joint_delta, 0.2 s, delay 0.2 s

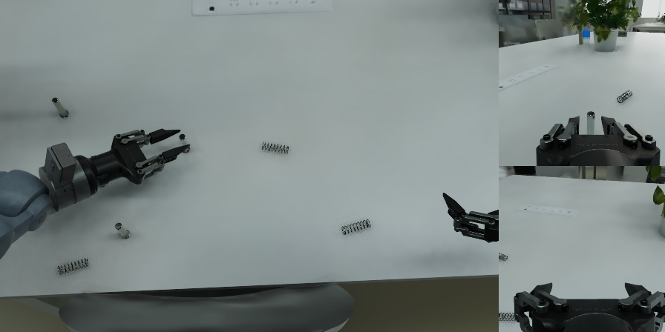R joints -105 39 55 127 53 -29 -1, 419 -330 131, 79 22 -57, 26 -97 -1, 103. L joints -5 -33 78 -77 -71 -24 28, 555 148 51, 47 -81 -34, -87 -50 -1, 33. Camera 135 40 968, 37 -2 -93, -4 -100 0

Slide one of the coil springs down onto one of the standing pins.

L478524498468504527505501
